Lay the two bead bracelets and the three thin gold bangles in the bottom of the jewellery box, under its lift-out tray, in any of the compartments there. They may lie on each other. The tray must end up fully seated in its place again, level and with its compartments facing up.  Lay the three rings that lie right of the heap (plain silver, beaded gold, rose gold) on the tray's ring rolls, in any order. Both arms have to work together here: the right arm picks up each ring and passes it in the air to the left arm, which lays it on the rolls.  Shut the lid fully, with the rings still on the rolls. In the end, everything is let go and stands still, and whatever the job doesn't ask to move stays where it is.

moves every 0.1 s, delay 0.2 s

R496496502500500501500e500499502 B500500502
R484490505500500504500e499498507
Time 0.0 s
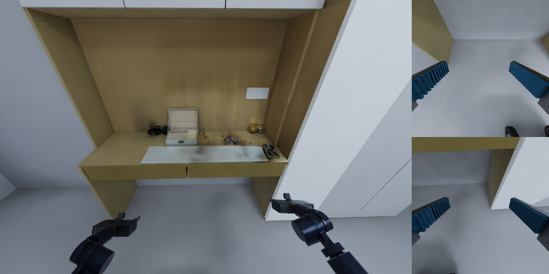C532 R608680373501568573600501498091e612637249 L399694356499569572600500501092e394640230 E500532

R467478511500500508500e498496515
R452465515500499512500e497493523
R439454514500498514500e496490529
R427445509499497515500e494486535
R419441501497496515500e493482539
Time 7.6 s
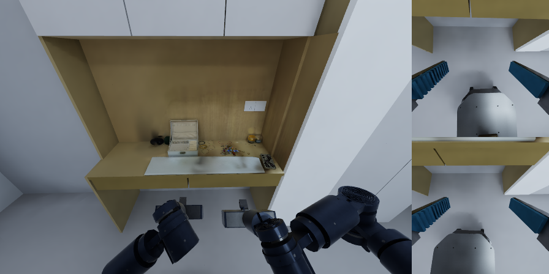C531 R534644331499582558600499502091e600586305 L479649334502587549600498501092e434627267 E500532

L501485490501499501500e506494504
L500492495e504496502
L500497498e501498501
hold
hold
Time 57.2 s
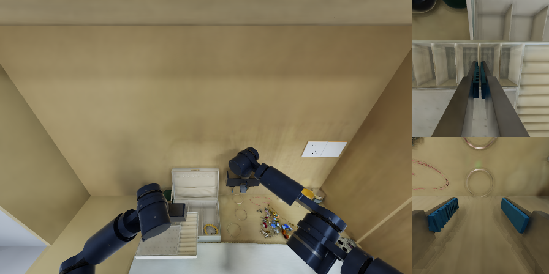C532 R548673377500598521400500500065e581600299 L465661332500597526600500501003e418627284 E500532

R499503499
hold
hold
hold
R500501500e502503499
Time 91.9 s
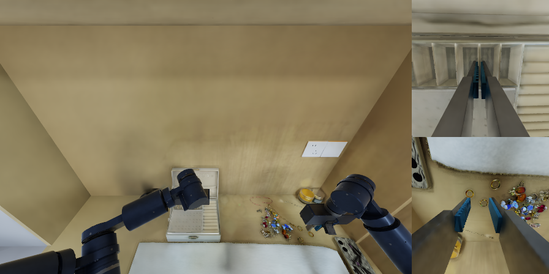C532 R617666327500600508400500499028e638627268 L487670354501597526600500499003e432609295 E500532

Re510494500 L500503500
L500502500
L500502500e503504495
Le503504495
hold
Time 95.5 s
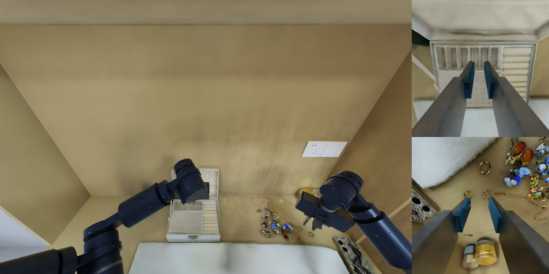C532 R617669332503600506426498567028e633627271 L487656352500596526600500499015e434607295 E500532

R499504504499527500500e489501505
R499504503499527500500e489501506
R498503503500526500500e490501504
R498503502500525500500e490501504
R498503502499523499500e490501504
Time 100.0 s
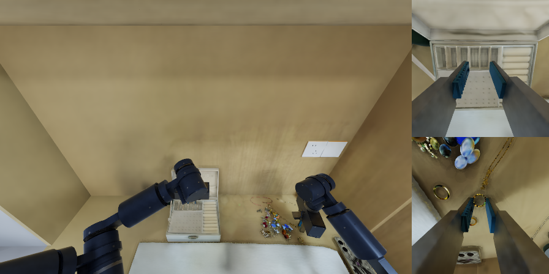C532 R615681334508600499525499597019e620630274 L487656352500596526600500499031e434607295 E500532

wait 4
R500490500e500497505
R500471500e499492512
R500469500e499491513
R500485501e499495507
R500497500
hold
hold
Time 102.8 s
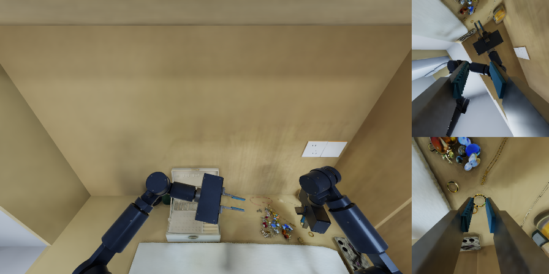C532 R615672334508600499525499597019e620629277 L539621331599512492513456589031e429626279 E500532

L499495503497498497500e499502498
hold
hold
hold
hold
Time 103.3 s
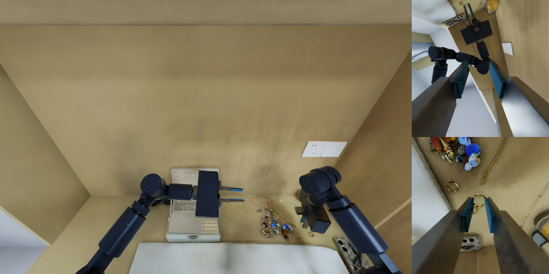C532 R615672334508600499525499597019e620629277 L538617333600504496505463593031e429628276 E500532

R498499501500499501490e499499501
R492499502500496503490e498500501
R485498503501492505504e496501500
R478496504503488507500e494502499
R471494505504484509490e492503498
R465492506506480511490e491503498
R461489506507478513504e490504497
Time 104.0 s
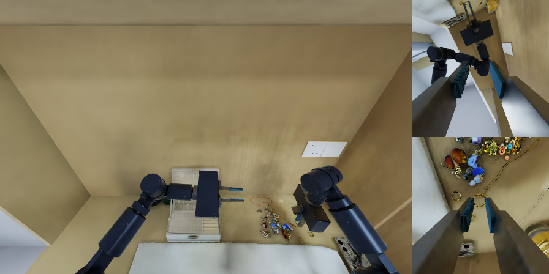C532 R606670336498600503506497600019e617629277 L538617333600504496505463593031e429628276 E500532

R458486505509477513500e488504498
R455482505511475513490e488504497
R454478504513473514490e487504497
R454474503515473514504e486504496
R454471502517474514500e485504496
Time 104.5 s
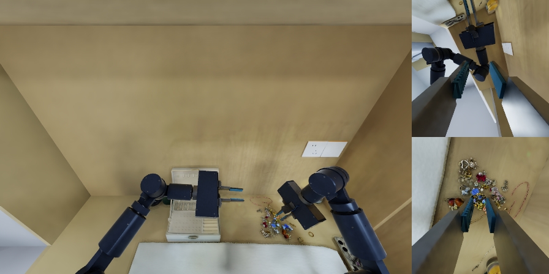C532 R582661339469594514462474589019e611632275 L538617333600504496505463593031e429628276 E500532

R456467500520474513490e485504495
R459465498521475513490e485504495
R463464497522477512504e485503495
R466462496523479511500e485503495
R470462494522481510490e486502495
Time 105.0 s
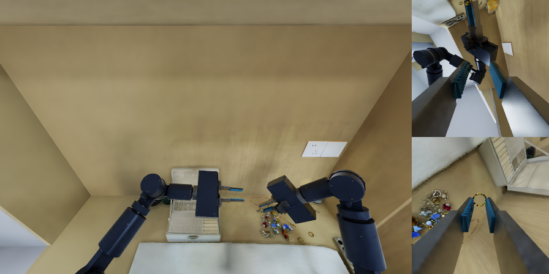C532 R559643339438575524438435544019e603634273 L538617333600504496505463593031e429628276 E500532

R475463493522483509490e487502495
R479464493522486509504e487502494
R482467493521488508500e488502495
R486471493518490506490e490501496
R489475494516492505490e492501497
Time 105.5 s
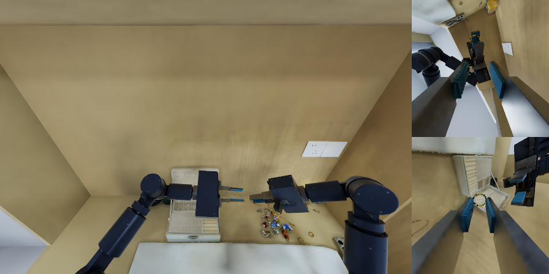C532 R546624335419551528445417492019e596635270 L538617333600504496505463593031e429628276 E500532

R492480495513494504504e493501497
R495486495509496503500e495500498
R497492497505498502490e497500498
R499497499e499500500
R500499500500500500504
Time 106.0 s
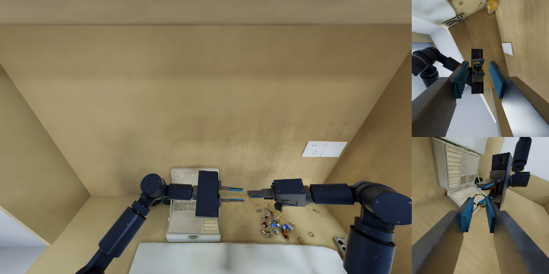C532 R543614332413540530452418470019e593636269 L538617333600504496505463593031e429628276 E500532

hold
R500500500500500500490
hold
R500500500500500500504 L506498498e504498500
L518495494e511496499
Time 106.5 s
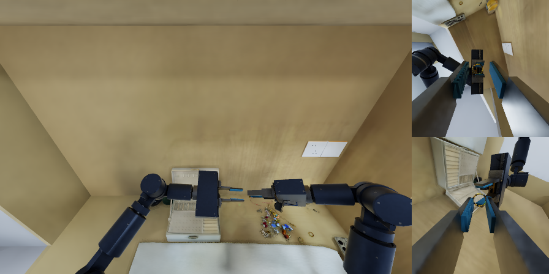C532 R543614332413539530452418469019e593636269 L538617333600504496505463593031e429628276 E500532

R500499500500500500490 L521494493e512496499
L510497497e506498500
R500500500500500500504
hold
R500500500500500500490
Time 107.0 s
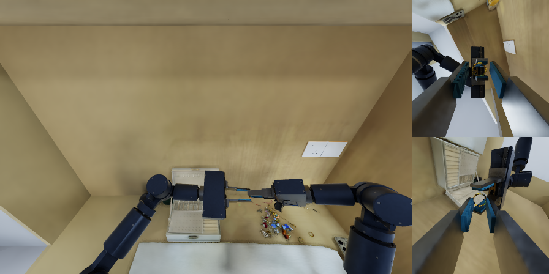C532 R543614332413539530452418469019e593636269 L544615332600504496505463593031e432627276 E500532

hold
R500500500500500500504 L499501500e500500500
L498503501e500500500
R500500500500500500490 L498502502e501499500
L499501501e501499500
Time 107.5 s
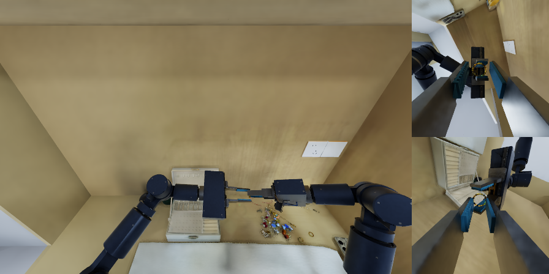C532 R543614332413539530452418469019e593636269 L544616332600504496505463593031e432627276 E500532

R500499500500500500504
hold
R500500500500500500490
hold
R500500500500500500504 L500499500e500500500
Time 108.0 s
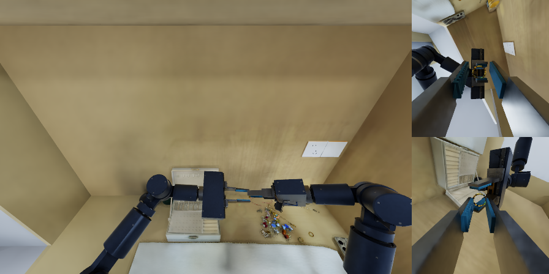C532 R543614332413539530452418469019e593636269 L543616332600504496505463593031e432627276 E500532

L501499499e501499500
R500500500500500500490 L501499499e501500500
Le501499500
R500499500500500500504
hold
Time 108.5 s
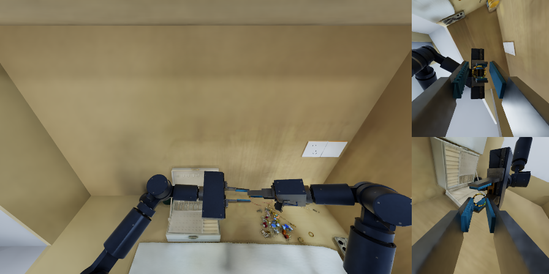C532 R543614332413539530452418469019e593636269 L543616332600504496505463593031e432627276 E500532

R500500500500500500490
hold
R500500500500500500504 L500499500500500500481
L500499500500500500481
R500500500500500500490 L500500500500500500493
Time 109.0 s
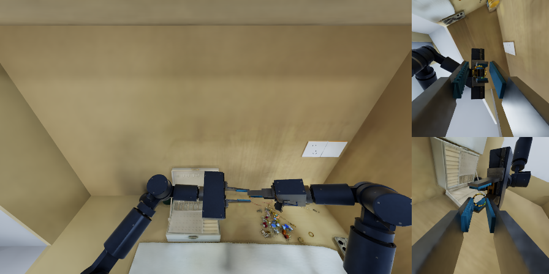C532 R543614332413539530452418469019e593636269 L543616332600504496505463593019e432627276 E500532

L500500500500500500493
R500500500500500500504 L500499500500500500494
L500500500500500500504
R500500500500500500490 L500500500500500500490
hold
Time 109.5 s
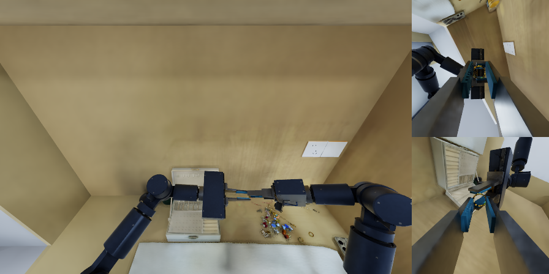C532 R543614332413539530452418469019e593636269 L543616332600504496505463593019e432627276 E500532

R500500500500500500504 L500500500500500500504
R501499500500500500514
R502499500500500500510 L500500500500500500490
R502499500
R502498499 L500499500500500500504
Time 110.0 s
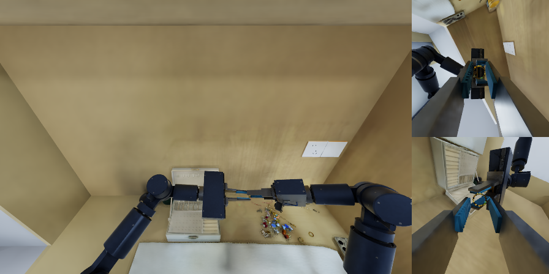C532 R543614332413539530453418469030e593636269 L543616332600504496505463593019e432627276 E500532

R502498499
R502499500 L500500500500500500490
R502499500
R502499499 L500500500500500500504
R502499499
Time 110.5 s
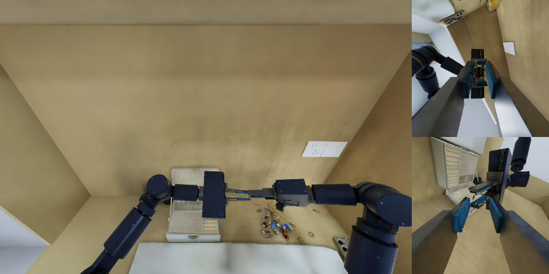C532 R543613332413539530453417469029e593636269 L543616332600504496505463593019e432627276 E500532

R503498500 L500500500500500500490
R502498500
L500500500500500500504
hold
L500500500500500500490
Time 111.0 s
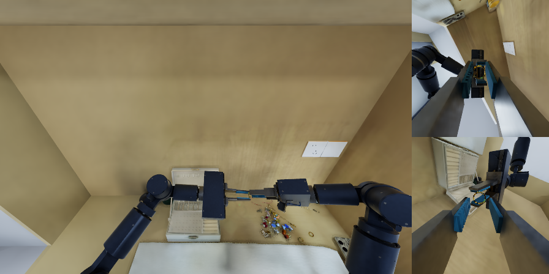C532 R544613332413539530453417469029e594635270 L543616332600504496505463593019e432627276 E500532

hold
L501502498502501501504e500499501
L502509492509503505500e500499501
L502519484517506509490e500499502
L501529479524510513490e500499502
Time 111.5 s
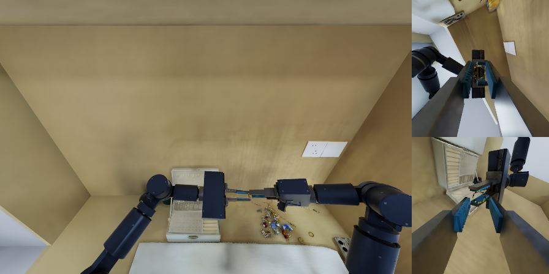C532 R544613332413539530453417469029e594635270 L544618330600508495508458591019e432627276 E500532

L498537477530513516504e501498503
L493542478535515518500e500498503
L487546481538518520490e500498503
L480547488540520522490e501498503
L473544496541522523504e502497503
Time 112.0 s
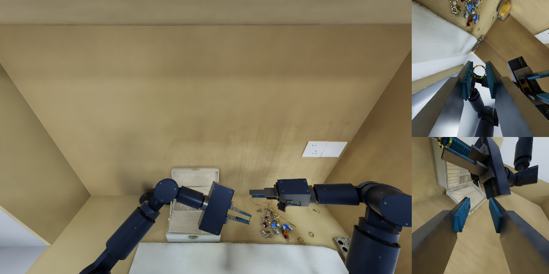C532 R544613332413539530453417469029e594635270 L542639318588545485546423545019e433626277 E500532

L468539504540523523500e502497503
L464531511538523524490e501497503
L463522516535522524490e502497503
L464512518531521522504e502498502
L466505519527519521500e501498502
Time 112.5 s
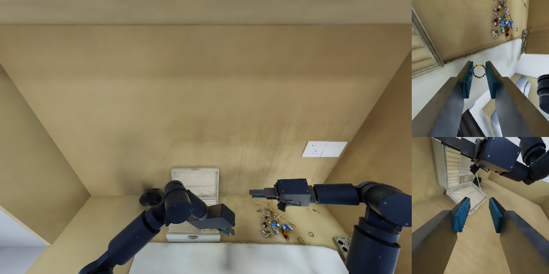C532 R544613332413539530453417469029e594635270 L524658321555584503578450462019e434625279 E500532

L471499518522515518490e501498502
L477496516518512515490e500499501
L483496511513508511504e500499501
L490497506507504506500e500500500
L497499502502501502490e500500500
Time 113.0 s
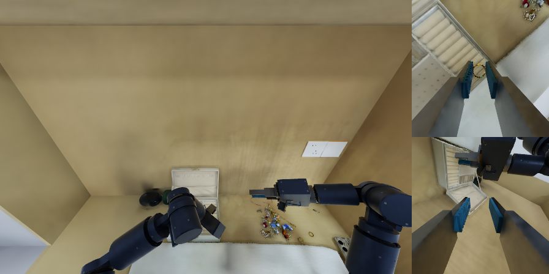C532 R544613332413539530453417469029e594635270 L510659330531591527571497430019e435624280 E500532

hold
L500499500500500500504
hold
L500500500500500500490
L500507501e497502499
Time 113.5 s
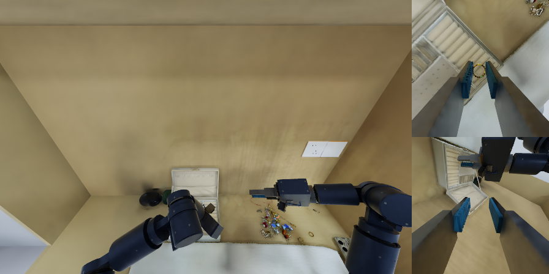C532 R544613332413539530453417469029e594635270 L509658330529591528571500429019e434624280 E500532

L500520502500501500504e493507496
L499523502e492507495
L499511501500500500490e496504498
hold
L500500500500500500504
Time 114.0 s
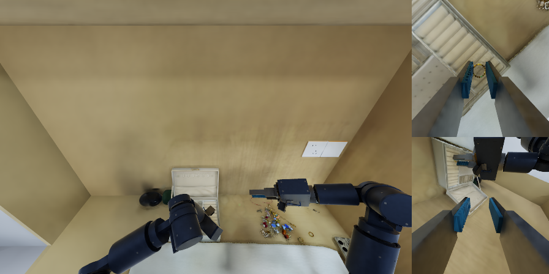C532 R544613332413539530453417469029e594635270 L508665331529591529570500429019e433625279 E500532

hold
L500500500500500500490
L500499500500500500514
L500499500500500500513
hold
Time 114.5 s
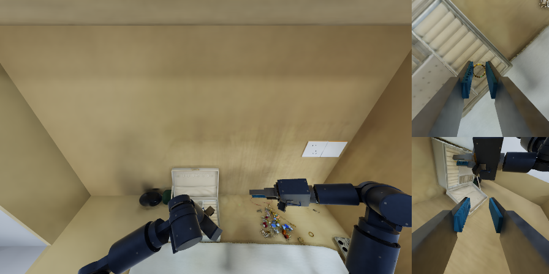C532 R544613332413539530453417469029e594635270 L508665331529591529570500429028e432626279 E500532

hold
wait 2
L500488500e503496503
L500469500e509488508
L501466500e510487509
L501482500e505493505
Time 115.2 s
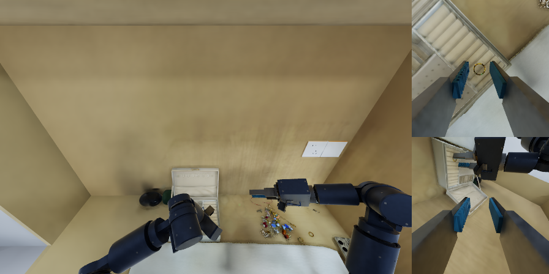C532 R544613332413539530453417469029e594635270 L508659331529591529570500429031e433625280 E500532

L500496500
hold
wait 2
R505511502499501496500e504501499
R519541505496502485500e515502497
R541574506492503472500e527503495
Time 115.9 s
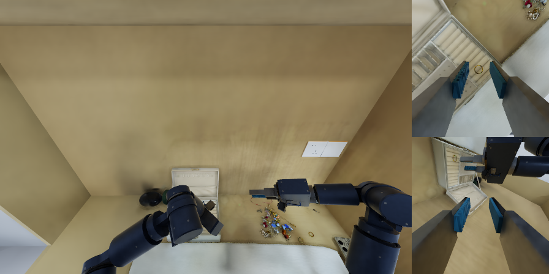C532 R545614332414541530451418470029e597636269 L508654331529591529570500429031e436622282 E500532

R566595502489504462500e536503493
R588599493487505455500e541502490
R602588483486504454500e542500488
R603567476486502458500e538498489
R588543476489501466500e530497490
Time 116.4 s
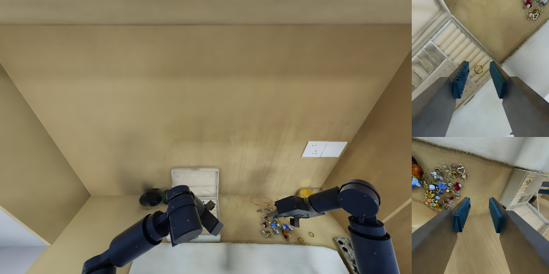C532 R583661331466592520406468487029e611637266 L508654331529591529570500429031e436622282 E500532

R555521484493501480500e518498493
R520507494497501493500e506499498
R503501499
hold
hold
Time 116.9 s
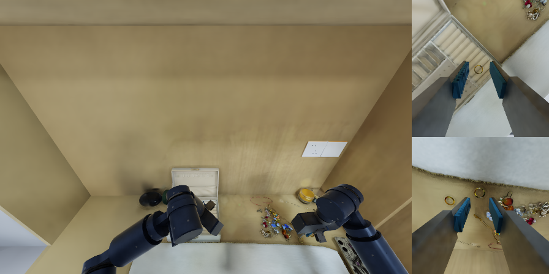C532 R608673324498600509400499491029e622636262 L508654331529591529570500429031e436622282 E500532

hold
R500506500e500501496
R500519500e501504489
R500521500e502504488
R500510499e501502494
R500502499
hold
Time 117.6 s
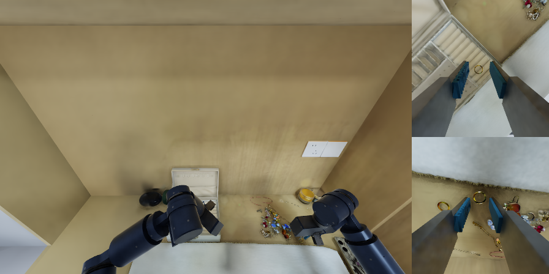C532 R608679324498600509400499491029e622637260 L508654331529591529570500429031e436622282 E500532

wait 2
R500502500e501500498
R500506500e501501496
R500506499e501501496
R500503499e501500498
hold
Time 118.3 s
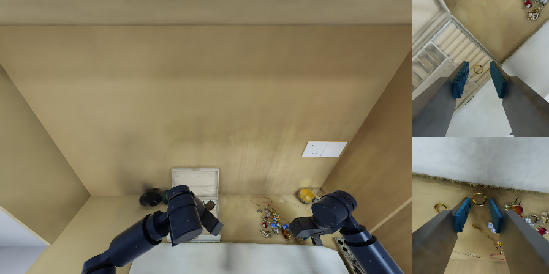C532 R608681324498600509400499491029e622637259 L508654331529591529570500429031e436622282 E500532

hold
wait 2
R500500500500500500483
R500500500500500500483
R499500500500500500494
R500500500500500500494
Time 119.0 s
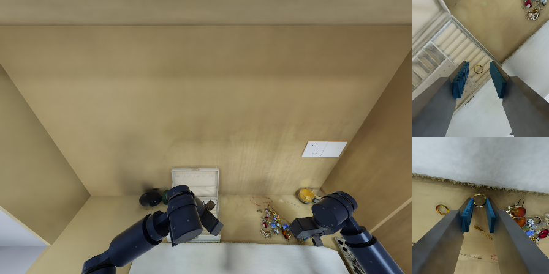C532 R609681324499600509400500491018e623637259 L508654331529591529570500429031e436622282 E500532

R500500500500500500494
R500500500500500500504
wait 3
R499490500e499498505
R500471500e498495515
R500469501e498494517
R500485501e499497508
R500497500
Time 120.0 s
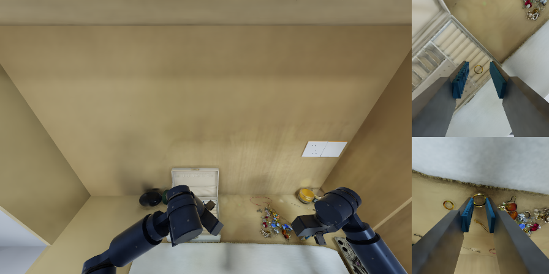C532 R608673323499600509400500490018e622636261 L508654331529591529570500429031e436622282 E500532

hold
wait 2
L502501499499500499500e499500500
L507504495495497495500e499501500
L513506490489492491500e498502499
L519507486483489487500e498502499
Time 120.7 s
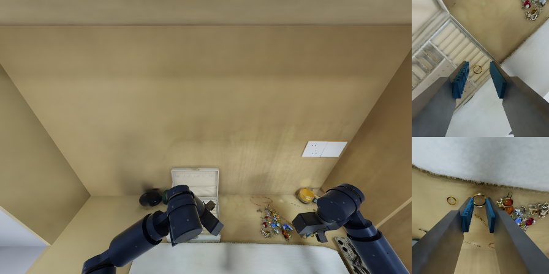C532 R608672323499600509400500490018e622636263 L510655330532591527572495430031e435622281 E500532

L524505483478486483500e496503498
L528501480473483481500e495504497
L531494480469480479500e495504497
L533484484466478478500e494505496
L532476488463477477500e495505496
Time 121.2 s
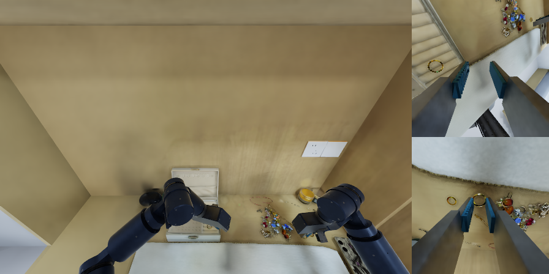C532 R608672323499600509400500490018e622636263 L524655321558582500578445468031e433624281 E500532

L529468495461477477500e494506495
L524462504460477478500e495505496
L518457512460478479500e495504496
L511456519461481480500e496504496
L505459524464483481500e497504496
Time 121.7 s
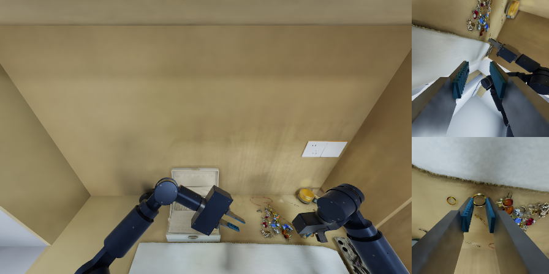C532 R608672323499600509400500490018e622636263 L538637320590541485543426552031e430626278 E500532

L500464525468485483500e496504495
L497470524474489486500e497503496
L496479520482492489500e498501498
L497488512490496494500e499501498
L498496504496499498500e500500500
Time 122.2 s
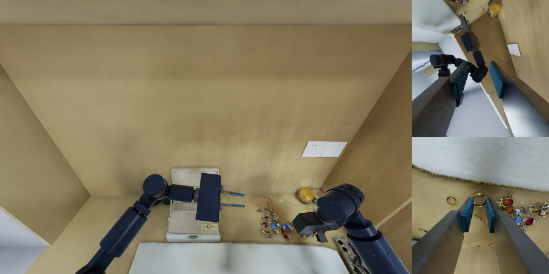C532 R608672323499600509400500490018e622636263 L539619333600506495507459591031e429628277 E500532

hold
hold
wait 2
R488496504502500504500e496500501
R457485513506499516500e486502504
R423467522510498529500e474503508
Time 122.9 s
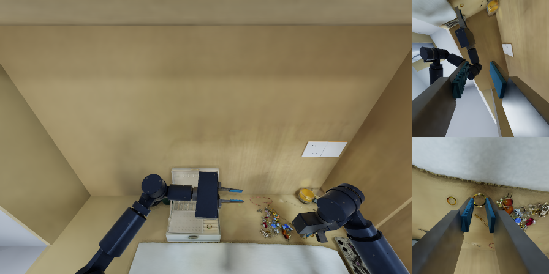C532 R606672324497599510400498491018e619636264 L538619334600505496506463593031e429628276 E500532

R400444524513497539500e463502510
R393421520514496545500e457501510
R403406512513496545500e456499509
R424403502511496541500e460497507
R448417496509496533500e467497504
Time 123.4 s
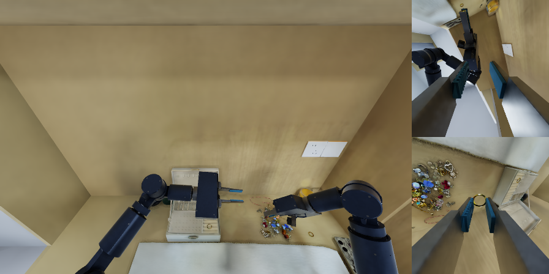C532 R557638334432568528427435478018e604637267 L538619334600505496506463593031e429628276 E500532

R473448495506497520500e480497502
R491481497502499507500e493499501
R498496500
hold
hold
